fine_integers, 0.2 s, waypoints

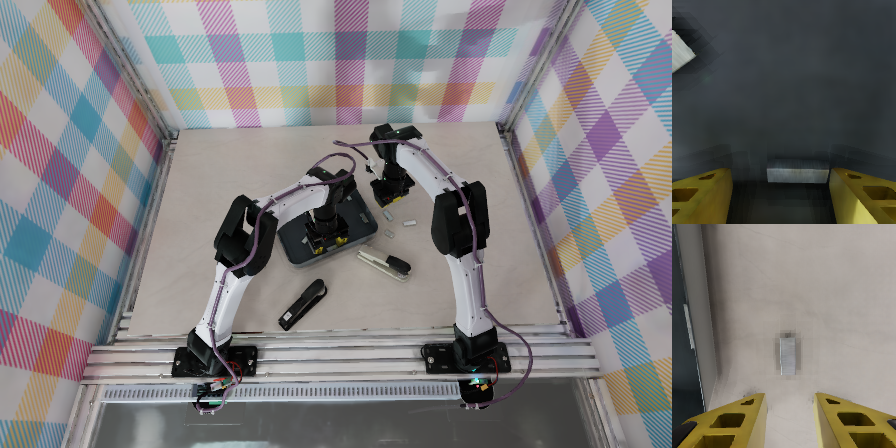R 414 -145 72, -1 0 -100, 49 -87 0, 23. L 302 27 21, -19 -4 -98, 40 -92 -4, 50. Camera -164 2 951, 50 0 -87, -1 -100 -1
41389,-14528,7178,30395,7875,-125,2256,30171,2747,2104,30582,6382,-3140,5011

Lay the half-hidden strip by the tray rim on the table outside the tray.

41391,-14526,7189,30396,7874,-119,2314,30326,2244,1437,30329,6573,-2878,5060
